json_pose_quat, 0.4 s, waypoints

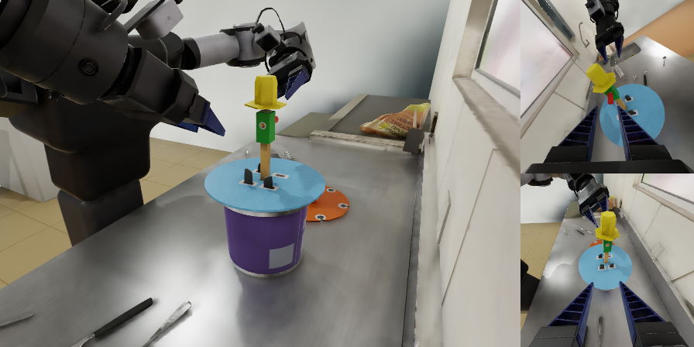R 406 -140 305, 14 84 -52, 99 -12 7, 50. L 419 77 310, 20 -94 -27, -86 -3 -51, 39. Camera 666 -477 424, -42 81 -41, 89 46 0
{"right": {"position": [0.406, -0.140, 0.305], "rotation": [0.303, -0.642, -0.590, -0.385], "gripper": 0.050}, "left": {"position": [0.419, 0.077, 0.310], "rotation": [0.237, 0.456, -0.654, 0.556], "gripper": 0.039}}

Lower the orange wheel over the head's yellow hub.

{"right": {"position": [0.352, -0.177, 0.330], "rotation": [0.311, -0.657, -0.523, -0.445], "gripper": 0.051}, "left": {"position": [0.419, 0.077, 0.309], "gripper": 0.040}}
